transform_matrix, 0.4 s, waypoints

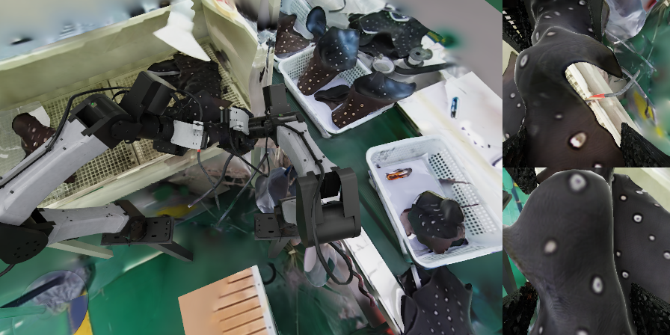R 230 -39 243, 13 91 -39, 96 -2 27, 75. L 200 41 291, 38 -38 -85, -85 21 -48, 66. Camera -174 -110 880, 42 -1 -91, -4 -100 0
right matrix: -0.234 0.963 0.132 0.230 0.412 -0.025 0.911 -0.039 0.881 0.267 -0.391 0.243; gripper: 0.075
left matrix: -0.357 -0.854 0.378 0.200 -0.902 0.211 -0.376 0.041 0.242 -0.476 -0.846 0.291; gripper: 0.066

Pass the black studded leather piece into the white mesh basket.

right matrix: -0.226 0.966 0.128 0.229 0.417 -0.023 0.908 -0.040 0.880 0.258 -0.398 0.240; gripper: 0.029
left matrix: -0.367 -0.846 0.386 0.202 -0.898 0.214 -0.385 0.039 0.243 -0.488 -0.838 0.293; gripper: 0.026
